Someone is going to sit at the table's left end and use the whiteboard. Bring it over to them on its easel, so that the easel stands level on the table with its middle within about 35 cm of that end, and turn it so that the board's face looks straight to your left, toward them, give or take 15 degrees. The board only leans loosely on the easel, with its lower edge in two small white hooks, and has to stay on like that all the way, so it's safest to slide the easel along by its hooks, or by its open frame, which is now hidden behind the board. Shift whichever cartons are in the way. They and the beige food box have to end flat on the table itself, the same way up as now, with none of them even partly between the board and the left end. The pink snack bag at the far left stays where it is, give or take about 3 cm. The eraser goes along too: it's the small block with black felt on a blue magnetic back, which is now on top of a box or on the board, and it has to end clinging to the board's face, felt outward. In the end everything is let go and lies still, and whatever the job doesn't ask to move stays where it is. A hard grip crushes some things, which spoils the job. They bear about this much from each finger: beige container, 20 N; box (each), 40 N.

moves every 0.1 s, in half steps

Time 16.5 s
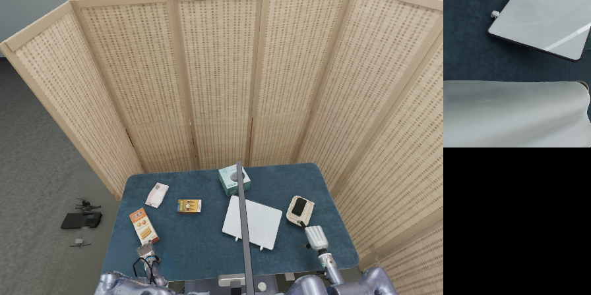C548 R595781355445577533487453587100e625710283 L400814344521597515441500581091e396719291

L467498546
L463498554
L465494548
R502502508500498494500 L467496546
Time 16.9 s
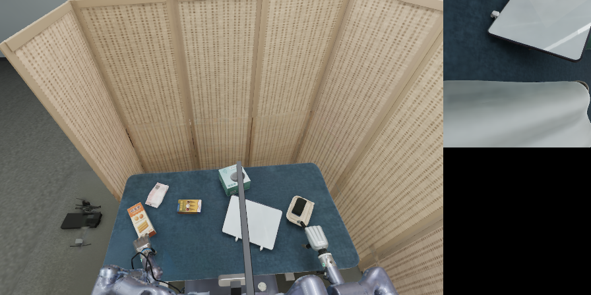C548 R595781355445577533486453587100e625710283 L394814353521597515441500581091e396715295

R505504516501496490500 L463500554
R505502516501496490500 L467494548
R508504527499492484493 L469496548
R510508539499490478493 L463500554
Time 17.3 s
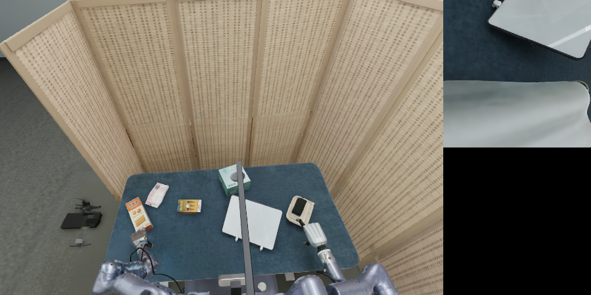C548 R596783359452582530478455587098e625708287 L386814362521597515441501581091e397713299

R510506535501492480500 L467494548
R508506533499492480500 L469496546
R512508541499488474500 L465498554
R510504535501490480500 L469496546
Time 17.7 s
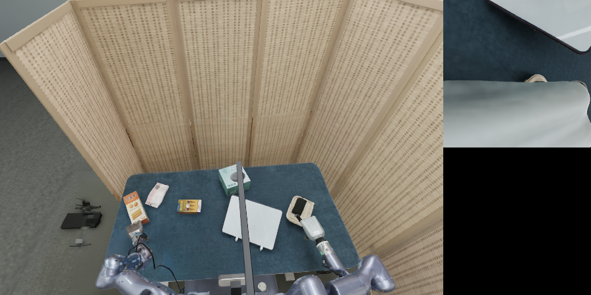C548 R598784366463589527465460585096e624706292 L378813372521597515441500581091e398713302

R510506537501490478494 L480498539
R511512547500488470494 L480502539
R513512555500486468494 L500498530502500494496
R515510553498486468500 L525498515502502492500
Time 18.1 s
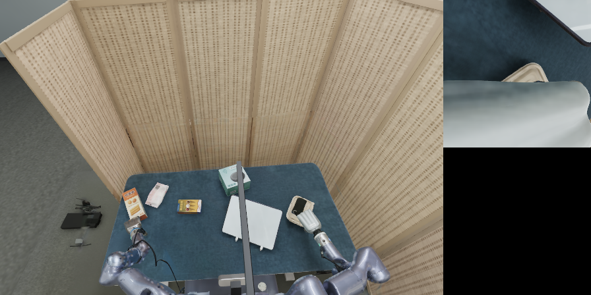C548 R601787375479595525451468581086e622705298 L376814378523596516441501581091e400713304

R513510547500486470500 L554498501505504488480
R512508541499488474500 L566494498507504486481
R508510533499490478500 L562494494507504488492
R506510532499490480500 L560492493507504488480
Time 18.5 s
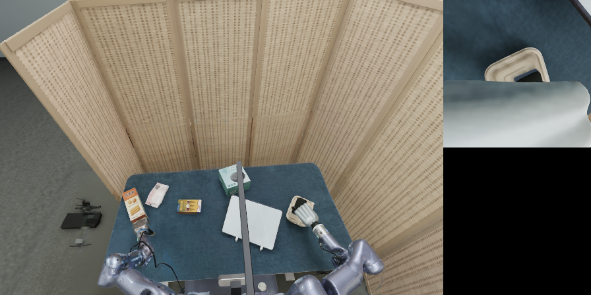C548 R603788384495597524440478577085e620704304 L390813377532593518444503583068e399713303

R506510532499490480500 L565492492507504488479
R504510532499490478500 L569494490507504486492
R503508520499494486500 L542496494504502492500
R503508520499494488500 L544498495504504492486
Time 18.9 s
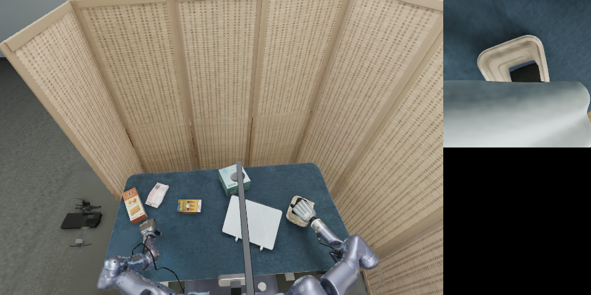C548 R605790389506597523433486573085e617704308 L401812375540589521447504584049e398714301

R507510526499492482500 L558496493507504488485
R504508534499490480500 L575498490507504484495
R501506522499494486500 L546498493505502490500
R503508518499494488500 L542496494504502492500
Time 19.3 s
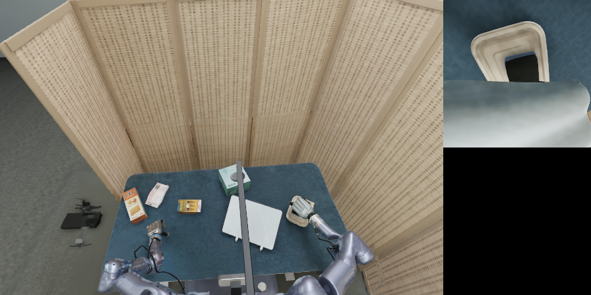C548 R606791394516596524429495570085e615704311 L413812374547585523449505586038e398716299

R505510520499494486500 L548496495504502492500
R505506522501492486500 L554498493505504490500
R501506518501494488500 L540496494504502492500
R501506512499496490500 L528496496504502494500
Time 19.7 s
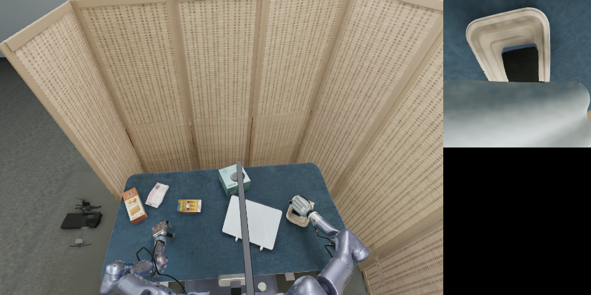C548 R607792398524594524426501567085e613705314 L422812373552582524451505587038e399719299

R499506510498496494500 L526498497502502494500
R501504510500496494500 L520498497502502496500
R500504508 L518498499
R498504506498498496500 L516498499502500496500
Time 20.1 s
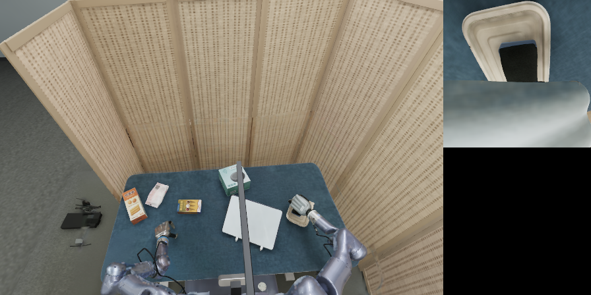C548 R608793400526593525425504566085e612706315 L426812372555580525452505588038e399720298

R500502506498498496500 L516498499
R502502506500498496500 L516498497502500496500
R504502506500498494500 L516498497
R498504502 L510498499
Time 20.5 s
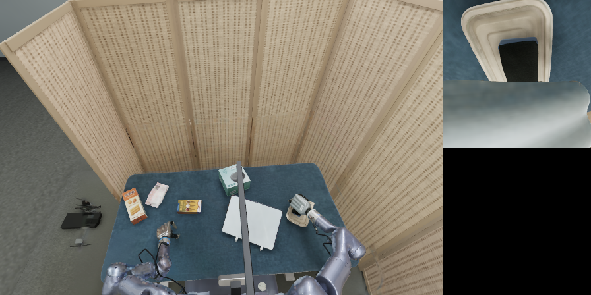C548 R608793401529592525424506565085e611706316 L428812372556578526453505588038e400721298

L504498500
hold
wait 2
R500506500
R500512500
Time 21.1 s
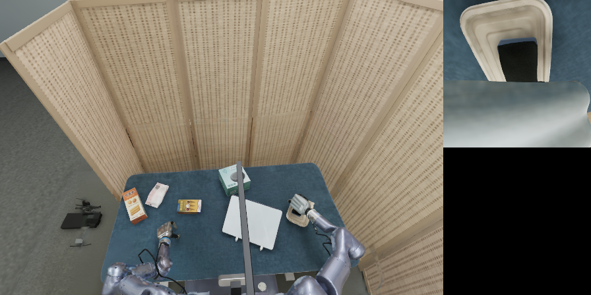C548 R608794402530592525424507565085e611706316 L429811372556578526452505588038e400721298

R498516500
R498516498
R502512498
R502514498500500502495
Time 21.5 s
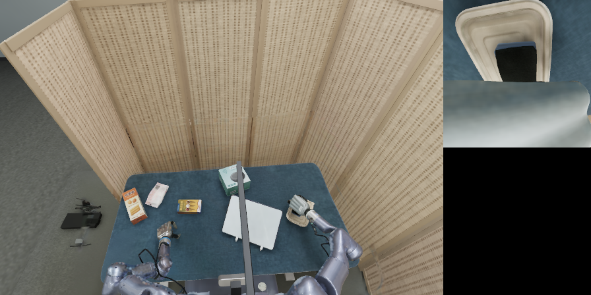C548 R608796402529592525424507564084e610709316 L429811372557578526453505588037e400721298

R502514498500500502495
R500518496
R500516496
R500516496
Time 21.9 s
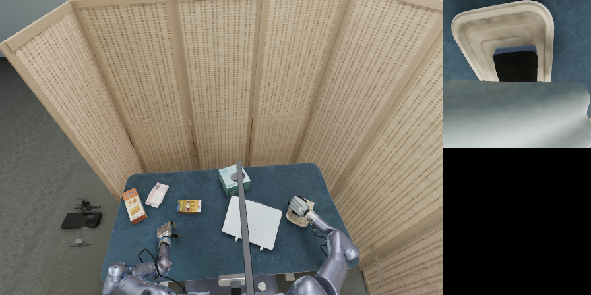C548 R608799402529592525424506564080e609713316 L429811372557578526453505588037e400721298

R500516498
R500516498
R500516498
R500516498
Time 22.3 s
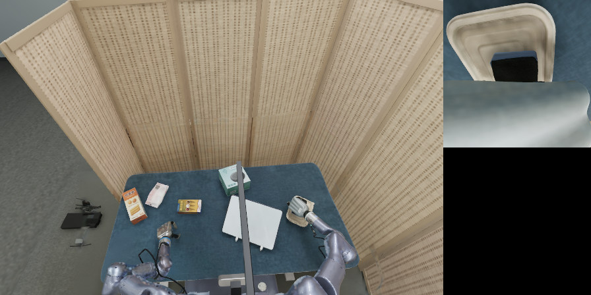C548 R608802402529592525424506564080e608716315 L429811372557578526453505588037e400721298

R500512498
R500508496500500500460
R502502496500500500460
R502500498500500500482
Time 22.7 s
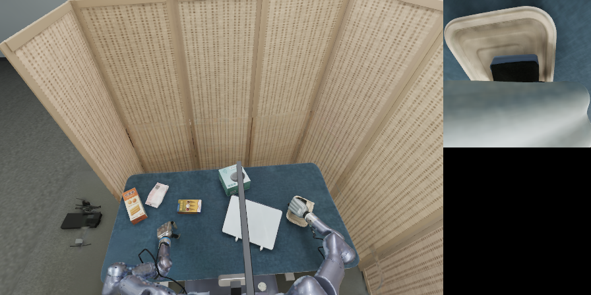C548 R608803402529592525424506564054e607717315 L429811372557578526453505588037e400721298

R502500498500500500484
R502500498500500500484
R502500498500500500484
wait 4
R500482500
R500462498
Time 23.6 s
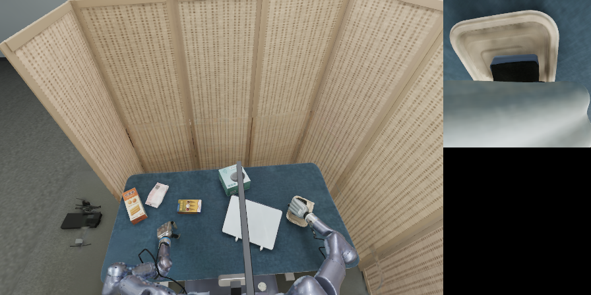C548 R608801400529593524423507564054e609715314 L429811372557578526453505588037e400721298

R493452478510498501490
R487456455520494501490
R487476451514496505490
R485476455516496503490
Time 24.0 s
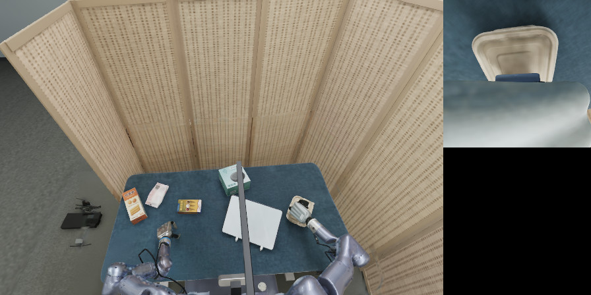C548 R605794392529589535421501561052e615710310 L429811372557578526453505588037e400721298

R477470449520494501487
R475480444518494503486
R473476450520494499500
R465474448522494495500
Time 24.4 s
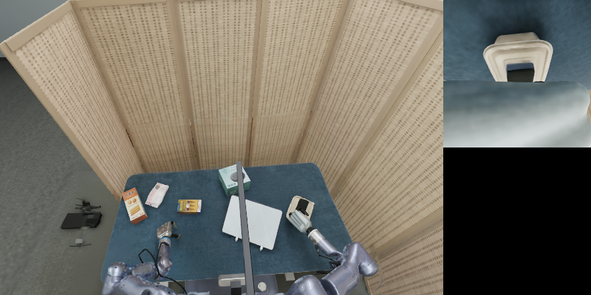C548 R601789381529582549418495557031e619711303 L429811372557578526453505588037e400721298

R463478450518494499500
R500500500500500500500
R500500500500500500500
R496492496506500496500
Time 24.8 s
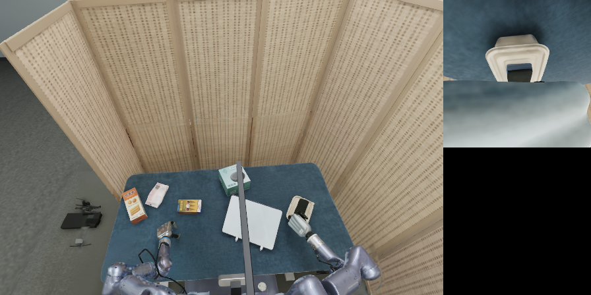C548 R599788378529579553417494555031e620711301 L429811372557578526453505588037e400721298

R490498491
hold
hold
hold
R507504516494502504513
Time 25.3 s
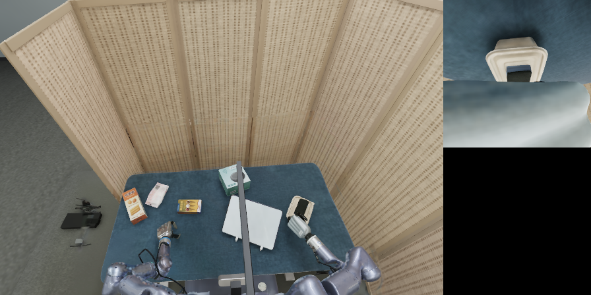C548 R598788377528580553417493556032e619712301 L429811372557578526453505588037e400721298

R514508531490504503513
R527508552486506501532
R533512562482506503528
R529506552486504501514
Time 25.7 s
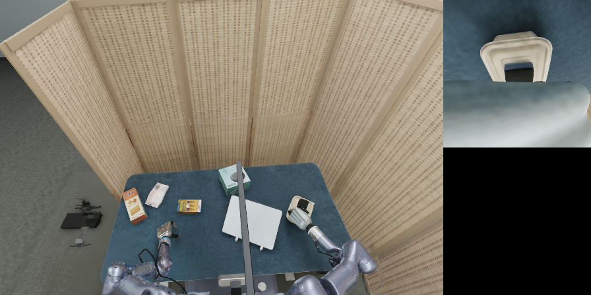C548 R603791387527587542420496560061e617709306 L429811372557578526453505588037e400721298

R524508541488504499514
R522512537486504499513
R520508537488504499508
R512508529492502500500
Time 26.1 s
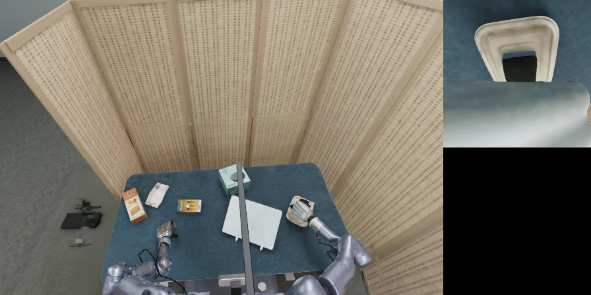C548 R608792394527590533422500563070e615708310 L429811372557578526453505588037e400721298

R509508523494500502500
R505508516494500502500
R505504514494500498500
R503506512494500500500
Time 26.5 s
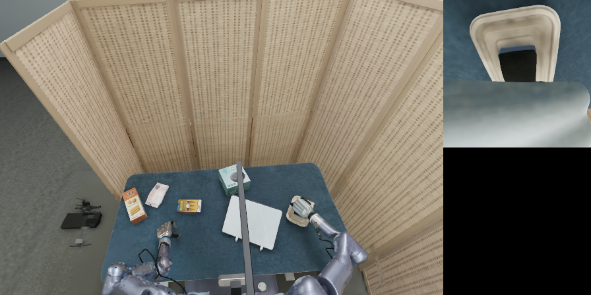C548 R609793398526592529423502563070e613709313 L429811372557578526453505588037e400721298

R505504514
R505504514496502500500
R501506512
R502504508
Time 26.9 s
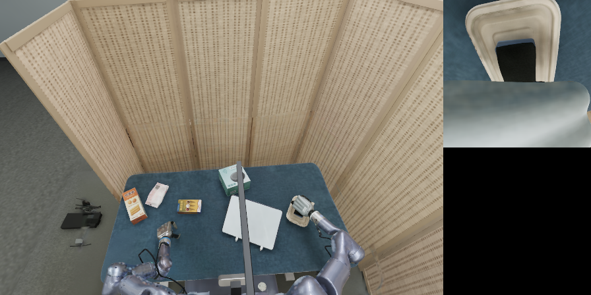C548 R611794400526593527423503564070e611710314 L429811372557578526453505588037e400721298

hold
R496502500
hold
hold
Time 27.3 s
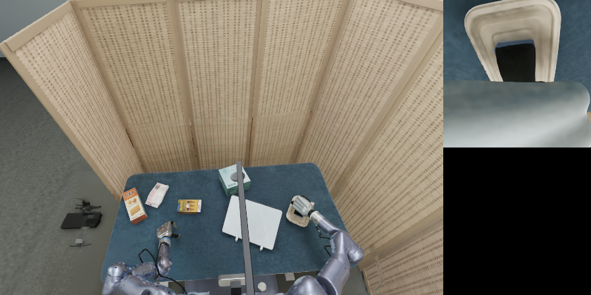C548 R610794400526593527423503564070e611710314 L429811372557578526453505588037e400721298

hold
hold
R502506500
R502512500
R498516498
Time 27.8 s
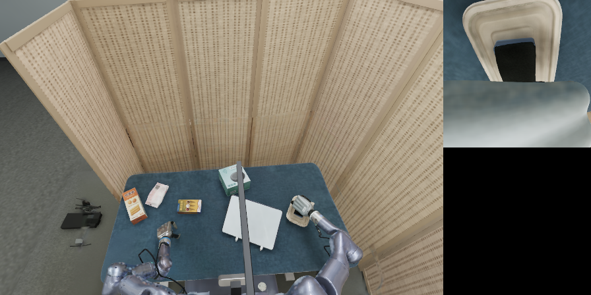C548 R611795401527592527423504564070e611712314 L429811372557578526453505588037e400721298

R498518496
R498512498
R498514496
R500516498
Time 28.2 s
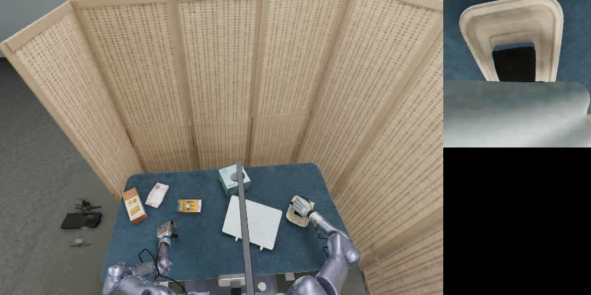C548 R611798401527592527423504564070e610715314 L429811372557578526453505588037e400721298

R500518496
R498518496
R498514496
R498514498500500502500
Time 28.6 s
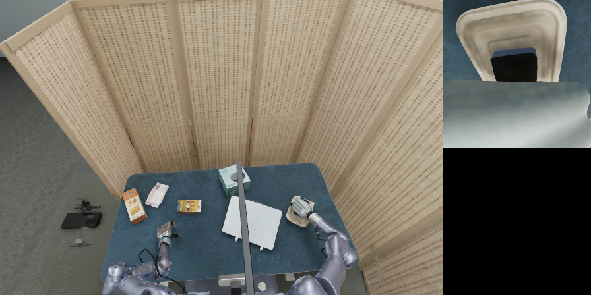C548 R611800401527593527423503564070e608718313 L429811372557578526453505588037e400721298

R500516498
R498520496
R498520496
R498512498
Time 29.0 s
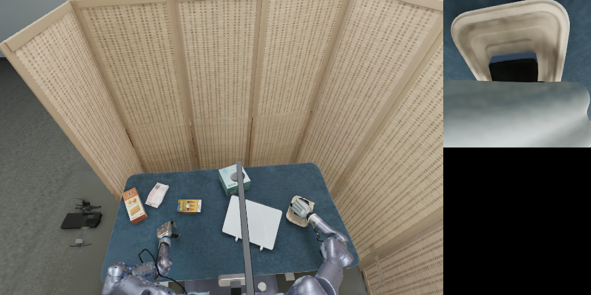C548 R611803401526593527423503564070e606723313 L429811372557578526453505588037e400721298

R498506496500500502460
R498502498500500502460
R500504498500500500478
R500504498500500500483
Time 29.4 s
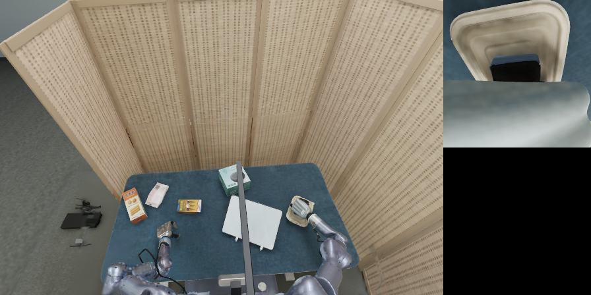C548 R611803401526593527423503564054e606724312 L429811372557578526453505588037e400721298

R500502496500500502483
R500502496500500502483
hold
hold
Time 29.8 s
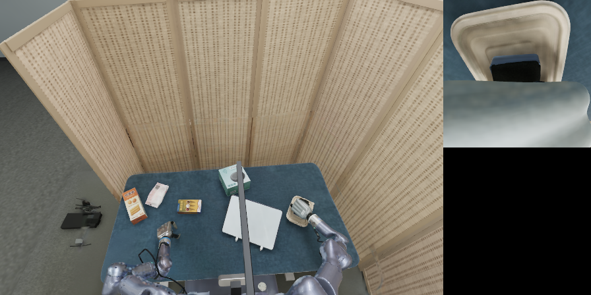C548 R611803401525593528423502564054e606724312 L429811372557578526453505588037e400721298

R498498500
R498496500
R500492500
R500490502
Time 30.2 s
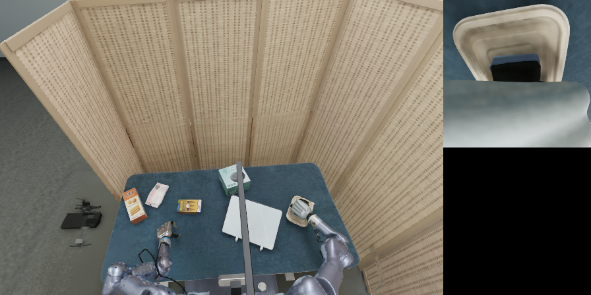C548 R610803400525593527423502564054e606723312 L429811372557578526453505588037e400721298

R502492504
R502492506
R502494506
R502494504
R502494504
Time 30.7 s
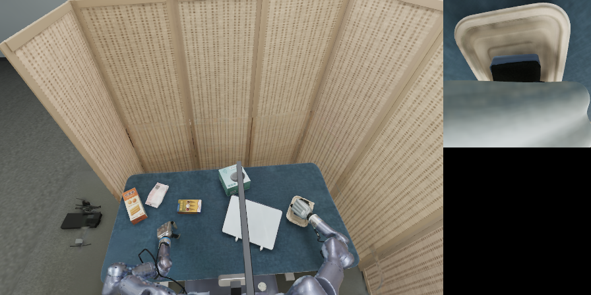C548 R611803400525593527423502564054e607722312 L429811372557578526453505588037e400721298

R500496504
R500496504
hold
hold
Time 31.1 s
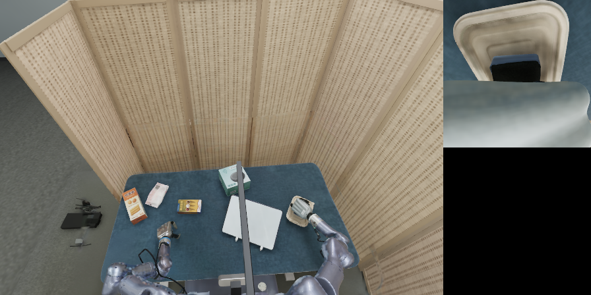C548 R611802400525593527423502564054e607721312 L429811372557578526453505588037e400721298

hold
R500484500
R500470498
R501460480508498498490
R500462460516496497490
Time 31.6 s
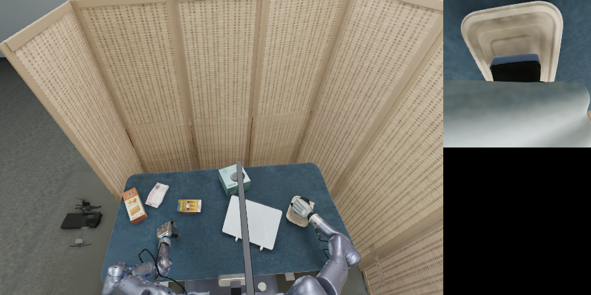C548 R610797398526591532422500562054e611715312 L429811372557578526453505588037e400721298

R493474440520494499490
R490476433524492497490
R491488451516496499490
R483488455514496497490
